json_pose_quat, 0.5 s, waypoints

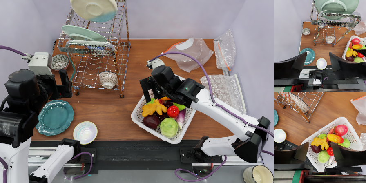R 244 -69 228, 63 33 -70, 45 -89 -2, 86. L 185 295 388, 91 0 -42, -1 -100 -1, 86. Camera -171 13 954, 49 -1 -87, 0 -100 1
{"right": {"position": [0.244, -0.069, 0.228], "rotation": [0.099, -0.899, -0.208, -0.372], "gripper": 0.086}, "left": {"position": [0.185, 0.295, 0.388], "rotation": [0.001, -0.844, 0.006, -0.536], "gripper": 0.086}}

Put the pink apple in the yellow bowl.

{"right": {"position": [0.314, -0.154, 0.182], "rotation": [-0.001, -0.940, 0.013, -0.340], "gripper": 0.085}}
